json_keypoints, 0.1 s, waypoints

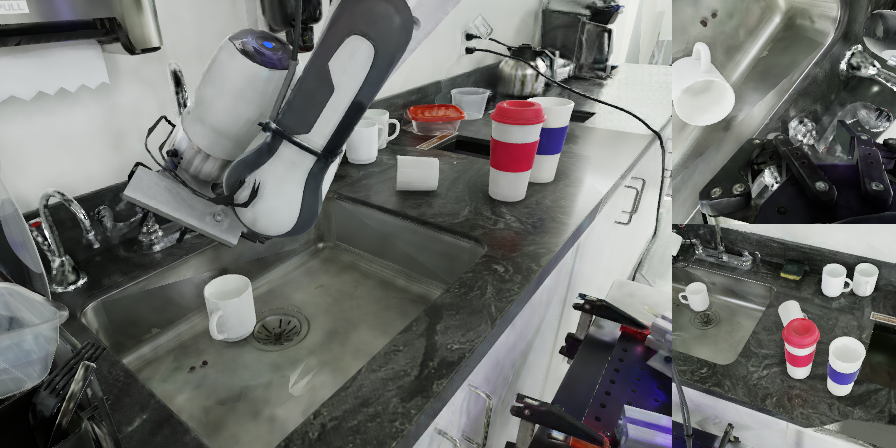R 704 304 79, 65 13 -75, 55 61 58, 50. Camera 113 582 384, 59 -66 -46, -76 -65 -4
{"arm": {"points": [626.4, 288.6, 168.6, 685.2, 282.5, 58.4, 723.6, 325.2, 98.9]}}

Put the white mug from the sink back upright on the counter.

{"arm": {"points": [609.6, 260.4, 157.3, 663.8, 252.4, 45.0, 693.4, 306.9, 77.1]}}
